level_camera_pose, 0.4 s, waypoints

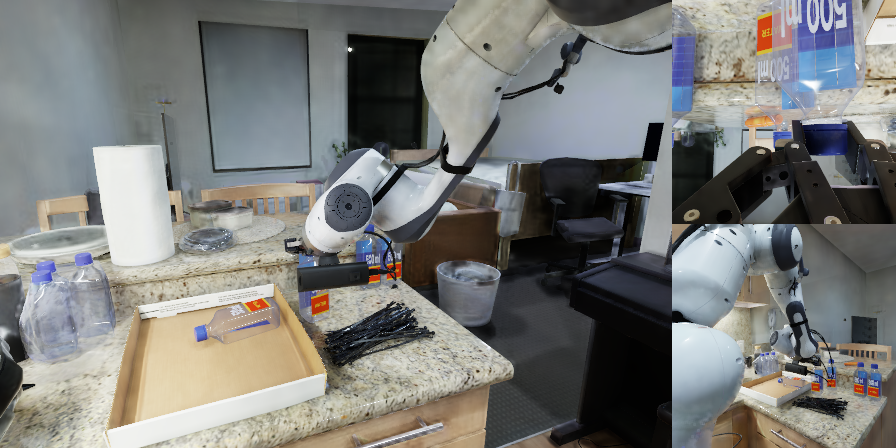R -59 269 805, -23 47 85, -97 0 -26, 32. Camera 438, 0 25 97, 100 1 0
R485567451477547585403500474032

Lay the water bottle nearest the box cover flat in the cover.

R485567451478547585403500475000
